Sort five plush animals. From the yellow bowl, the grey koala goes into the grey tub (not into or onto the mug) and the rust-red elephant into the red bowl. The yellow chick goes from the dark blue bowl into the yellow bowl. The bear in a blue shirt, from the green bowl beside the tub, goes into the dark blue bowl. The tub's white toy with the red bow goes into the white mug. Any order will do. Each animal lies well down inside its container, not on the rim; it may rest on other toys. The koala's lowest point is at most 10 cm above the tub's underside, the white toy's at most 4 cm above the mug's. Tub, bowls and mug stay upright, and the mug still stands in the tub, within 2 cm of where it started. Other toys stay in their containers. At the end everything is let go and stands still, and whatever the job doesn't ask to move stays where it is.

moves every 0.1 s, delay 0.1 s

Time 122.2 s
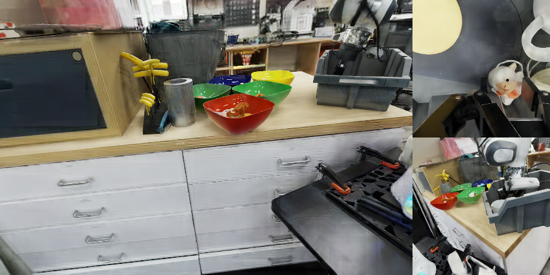C529 R628572463472596501448486416041e625442366

R500500500500500500464
R500500500500500500474
R500500500500500500483
R500500500500500500486
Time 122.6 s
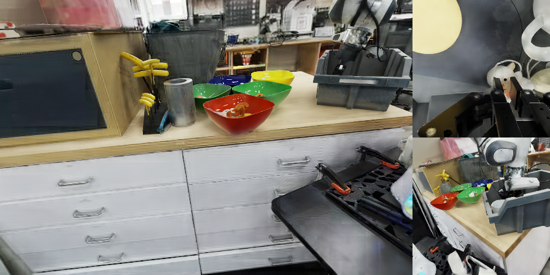C529 R628572463472596501448486416015e625442366

R500500500500500500486
R500500500500500500486
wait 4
R503488499
R507476499
R510456498499501498490
R513438495498501496490
R514425491496503490490
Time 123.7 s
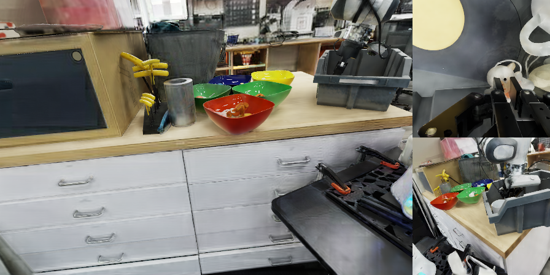C529 R629567464472596502448487415014e625441363

R513420487494505485490
R514432472492506481490
R515447459491507478490
R516470453491507480490
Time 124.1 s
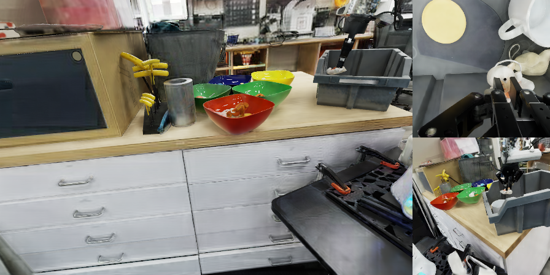C529 R633547461485599498445490417014e625437352

R515487453493506484490
R514498457494505487490
R513501462495505489490
R511500469496504491490
